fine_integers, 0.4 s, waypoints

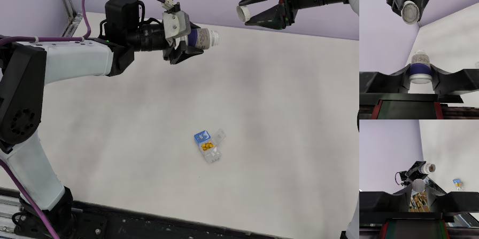R 448 -44 301, 20 88 -43, -17 -40 -90, 39. L 435 61 217, 38 -92 -11, -83 -28 -48, 50. Camera -112 8 699, 54 10 -84, 17 -99 -1
44834,-4376,30109,-19898,2942,-912,3857,43477,6143,21668,13712,-15422,17348,5005

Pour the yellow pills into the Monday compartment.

44840,-4371,30081,-19896,2943,-912,0,45002,6492,22866,13423,-15235,17895,704
